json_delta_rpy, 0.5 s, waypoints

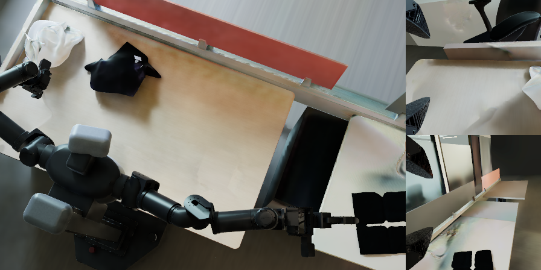R 194 -1032 671, 36 -85 -38, -8 38 -92, 79. L 279 584 202, -20 64 -74, 4 -75 -66, 92. Camera -156 -583 2409, 25 10 -96, 38 -93 0

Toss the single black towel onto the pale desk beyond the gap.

{"right": {"position": {"x": -0.5, "y": 5.9, "z": 12.1}, "rotation": {"roll": 0.0, "pitch": 0.0, "yaw": 0.4}, "grip": 1.00}, "left": {"position": {"x": 0.2, "y": -0.3, "z": 0.0}, "rotation": {"roll": 0.0, "pitch": 0.0, "yaw": 0.1}}}
